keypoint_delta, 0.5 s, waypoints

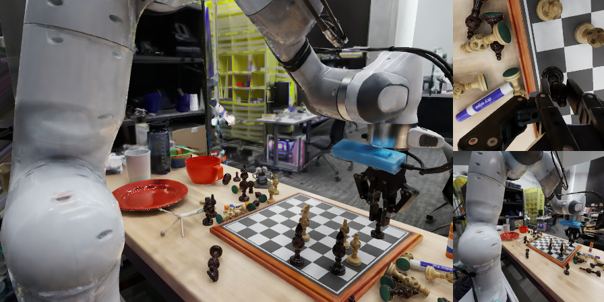R 327 309 601, 0 100 1, -48 -1 88, 21. Camera 409, 0 25 97, 100 1 0

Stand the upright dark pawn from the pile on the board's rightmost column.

R507522515488500514509500479
